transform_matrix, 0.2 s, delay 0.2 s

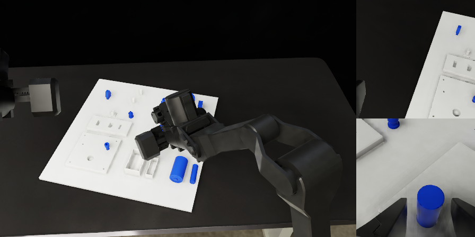R 460 -11 47, 70 36 -62, 46 -89 0, 29. L 357 253 287, 78 1 -63, 0 -100 -2, 86. Camera -120 -10 716, 68 -5 -73, -8 -100 -1
right matrix: 0.550 0.459 0.698 0.460 0.285 -0.888 0.360 -0.011 0.785 0.000 -0.619 0.047; gripper: 0.029
left matrix: 0.631 0.005 0.776 0.357 -0.010 -1.000 0.014 0.253 0.776 -0.016 -0.630 0.287; gripper: 0.086

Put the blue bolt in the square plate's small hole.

right matrix: 0.549 0.459 0.698 0.463 0.285 -0.888 0.361 -0.010 0.786 0.001 -0.619 0.036; gripper: 0.013
left matrix: 0.630 0.005 0.777 0.357 -0.009 -1.000 0.014 0.253 0.777 -0.016 -0.630 0.287
